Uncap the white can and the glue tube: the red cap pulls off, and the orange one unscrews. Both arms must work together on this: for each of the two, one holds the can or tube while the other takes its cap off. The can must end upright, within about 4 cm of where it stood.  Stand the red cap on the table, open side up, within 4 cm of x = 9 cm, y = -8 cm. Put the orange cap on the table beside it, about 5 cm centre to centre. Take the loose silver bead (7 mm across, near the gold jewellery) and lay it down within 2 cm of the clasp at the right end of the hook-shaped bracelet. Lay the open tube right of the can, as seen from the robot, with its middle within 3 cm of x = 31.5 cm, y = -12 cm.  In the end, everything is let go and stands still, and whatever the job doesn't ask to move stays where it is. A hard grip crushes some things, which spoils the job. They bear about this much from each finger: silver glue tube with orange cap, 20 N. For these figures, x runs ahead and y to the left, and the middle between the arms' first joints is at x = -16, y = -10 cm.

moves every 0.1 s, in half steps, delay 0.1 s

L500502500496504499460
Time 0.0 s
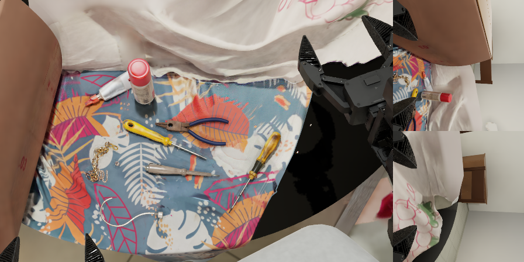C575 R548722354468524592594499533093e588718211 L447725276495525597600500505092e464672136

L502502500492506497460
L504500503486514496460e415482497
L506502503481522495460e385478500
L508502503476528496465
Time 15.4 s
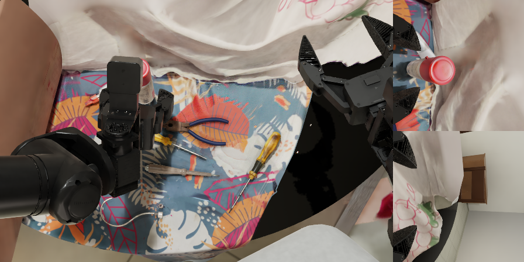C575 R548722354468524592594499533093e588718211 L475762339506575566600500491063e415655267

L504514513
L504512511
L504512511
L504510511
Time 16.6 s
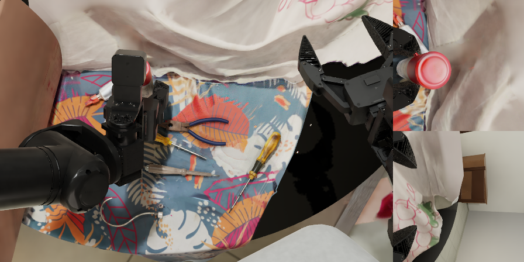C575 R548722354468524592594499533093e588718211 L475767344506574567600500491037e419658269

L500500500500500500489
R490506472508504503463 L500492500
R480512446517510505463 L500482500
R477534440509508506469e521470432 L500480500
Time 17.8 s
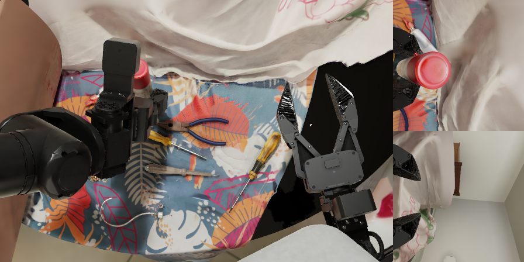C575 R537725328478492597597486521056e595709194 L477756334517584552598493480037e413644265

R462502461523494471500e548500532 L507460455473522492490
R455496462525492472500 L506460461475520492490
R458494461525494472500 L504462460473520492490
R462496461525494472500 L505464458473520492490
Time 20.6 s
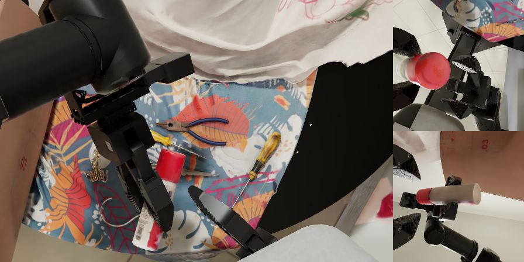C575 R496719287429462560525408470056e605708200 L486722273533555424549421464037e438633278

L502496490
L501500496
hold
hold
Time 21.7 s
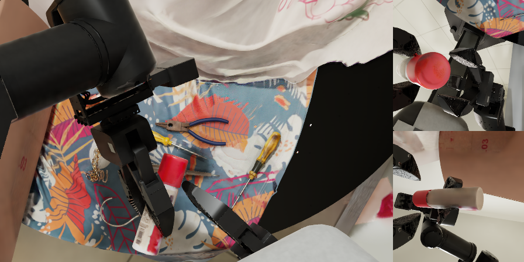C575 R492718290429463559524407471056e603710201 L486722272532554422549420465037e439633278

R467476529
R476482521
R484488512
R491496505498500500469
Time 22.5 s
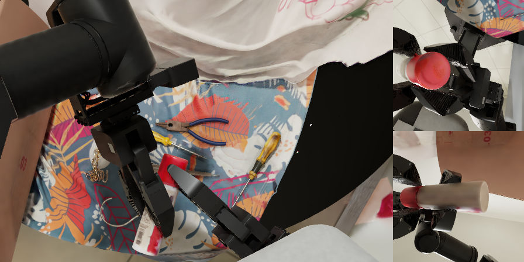C575 R487714295429463560524407470036e599713205 L486722272532554422549420465037e439633278

R500498502500500502489
R503496509
R505494517
R510492528
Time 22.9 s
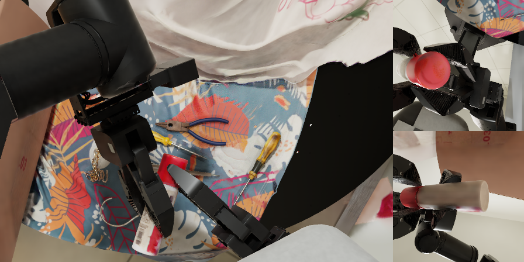C575 R487714295428463559525407471036e599713206 L486722272532554422549420465037e439633278

R513490534
R516488539
R516490537 L501498496
R507496517
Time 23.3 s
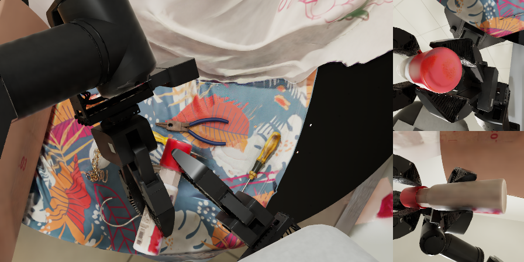C575 R489713301429462560525408471036e600714209 L486722272532553422548420465037e439633278

R504498511e510500516
R504498513e512500516
R502498511
R506496513
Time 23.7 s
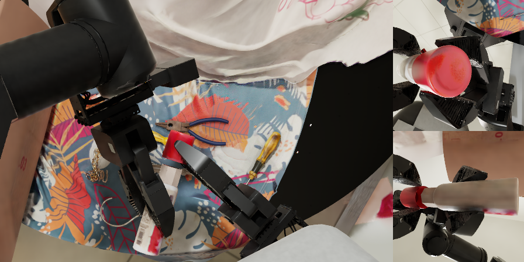C575 R489712303429462560525408471036e601714211 L486722272532553422549420465037e439633278

R504498511
R503500507
hold
hold
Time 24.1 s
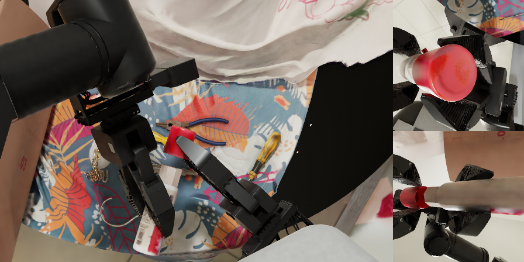C575 R490712304429462559525408471036e601714212 L486722272532553422549420465037e439633278

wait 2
R504506503494500501490 L499504508504496501490
R504514501489500502490 L498508514508492501490
R506530499479502507490 L495518532517486505490
R510544500468502509490 L494524548527480508490
R510550500464500510490 L495524558529476509490
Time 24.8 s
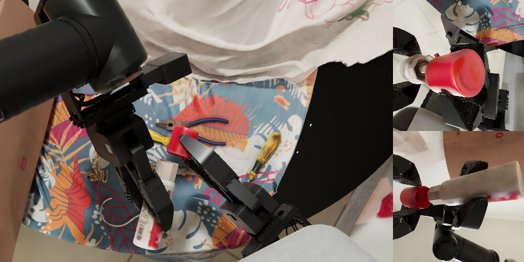C575 R491717305431468565529406484036e601714210 L485726277536563432555426461037e435633277

R510550500464500510490 L494524560531476509490
R505552493462498510490 L494526564533476509490
R504552488462498512490 L495524566533476507490
R512550500462502512490 L490526559531476509490
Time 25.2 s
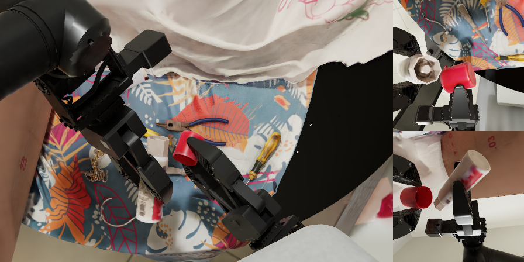C575 R493727305433481572537407510036e602712206 L485732289541579455567440456037e428631273

R512552500462500510490 L487528553529476509490
R512550498464500510490 L487528553529476509490
R512548498464502510490 L488528551529476509490
R508546491462502510490 L490526551529476509490
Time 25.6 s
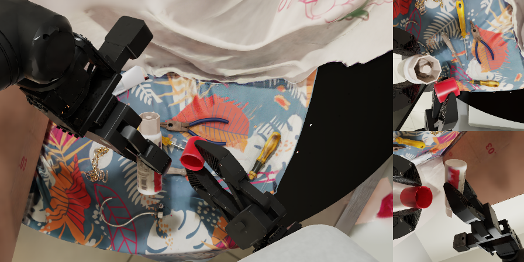C575 R496738305434497575544417534036e602711204 L483738301541589481578455457037e421629268

R504540486462500512490e508492491 L490526549529476509490
R502534478464500512490e512490490 L490526549529478511490
R497532469464498510490 L491528545527478510490
R494530463462498512490 L492528547529476509490
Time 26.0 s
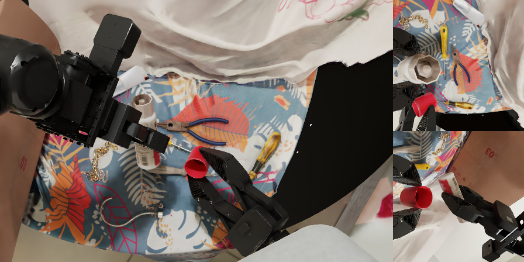C575 R496746302434512574550433555036e602710201 L481743313535594508588471463037e415630264

R496528465464498512490 L491530543527476508490
R495528467464498512490 L491532541527478508490
R497530469464500512490 L493532545527478508490
R497530469464500512490 L493532541527476508490
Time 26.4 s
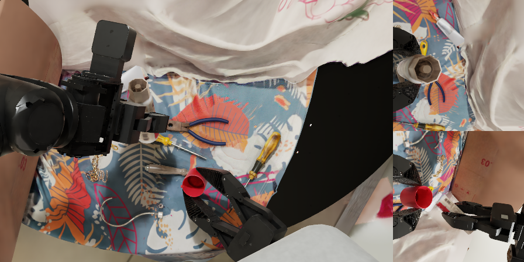C575 R495752295431525568554456571036e603708197 L479749324525591534595484474037e411635263

R497530467462500512490e505492493 L493532541527476508490
R497528469462500512490e507494497 L494536539527478508490
R493526467464496510490 L493536541527478508490
R497530469468498511490 L496538536523478508490
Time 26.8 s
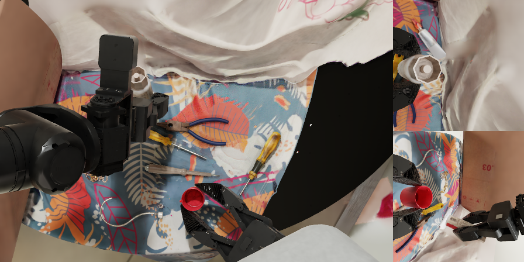C575 R494758288428537558556482581036e602707195 L477754335511582557599495488037e413645265

R498526477472500510490 L495538530519482507490
R499522482479500505490 L495528521513488506490
R499520492489500502490 L494528511508492503490
R499522494493500503490e510504516 L497528508504496501490
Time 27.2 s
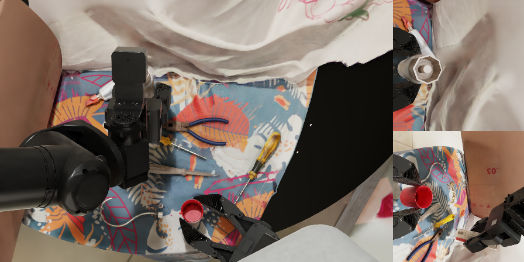C575 R493762285425541552556497583036e602707195 L477759340503575566600499497037e417653268

R501526494e511504518 L493528503502496502490
R499518496498498502490 L495520505
R499516496 L495518505502498502490
R500510498 L495512505
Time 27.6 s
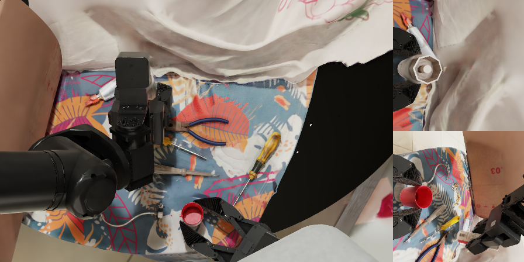C575 R493767284425542551556500583036e603707196 L476763341501575567600500498037e419657269

R500512498 L496512501
R500514498 L496514501
R500516500 L496516501
R498508500498502500514e506504513 L496510501502498500523
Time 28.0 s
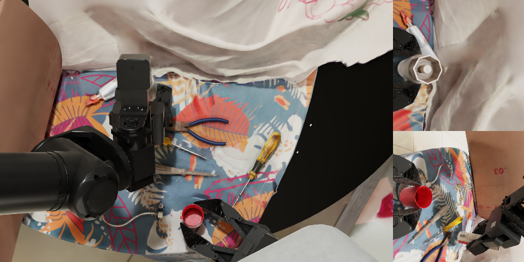C575 R494769284425542551556499583036e603708197 L476766341501575567600500498037e420659269

R498502500498502500514e508502511 L496504501502498500523
R496498497500498500512 L496504499500498500519
R498500498500498500505 L496504499500498500508
L496504501
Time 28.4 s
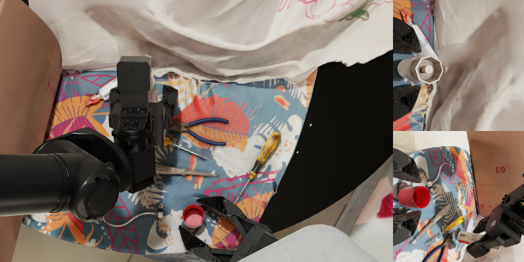C575 R494770284425542551556500583049e603708199 L476766341501574567600500499058e420660269

L496502501
hold
hold
R500490500 L499492492496502501500
R500480500 L499484484492502501500
